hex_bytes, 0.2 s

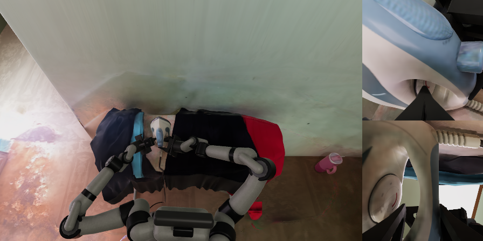R -75 1051 497, -85 42 31, -23 24 -94, 37. L -108 1034 520, 74 36 57, 38 48 -79, 0. Camera 1146, 2 85 52, 100 -3 0

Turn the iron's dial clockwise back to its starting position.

800800800800800800FFF7CA8297F0800800800FFF
